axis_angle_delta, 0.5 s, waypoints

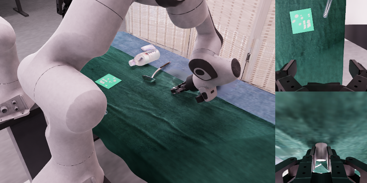R 579 -134 24, 0 75 -66, -100 0 0, 17. L 325 245 311, -2 -1 -100, -100 0 2, 85. Camera -159 -675 639, 55 60 -57, 74 -68 0

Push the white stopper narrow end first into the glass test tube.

right position: -0.1 0.5 1.7; rotation: -1.00 0.01 0.00 24.0; gripper: 0.0
